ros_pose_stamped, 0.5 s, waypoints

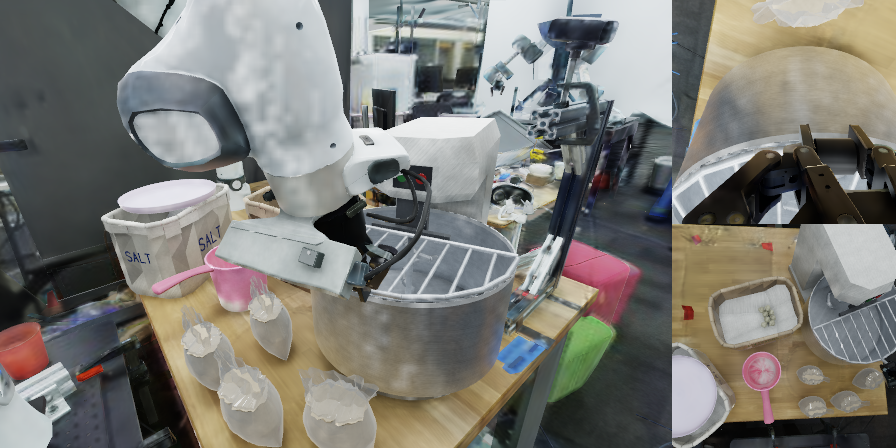R 449 -218 252, 35 15 -93, -38 93 0, 32. Camera 218 -506 508, 54 74 -40, 80 -60 -4
pose: {position: {x: 0.4487, y: -0.2179, z: 0.2525}, orientation: {x: -0.189, y: 0.963, z: 0.039, w: 0.187}}
gripper: {position: 0.0315}

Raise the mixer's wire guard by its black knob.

pose: {position: {x: 0.4641, y: -0.2121, z: 0.3110}, orientation: {x: -0.190, y: 0.965, z: 0.034, w: 0.177}}
gripper: {position: 0.0000}
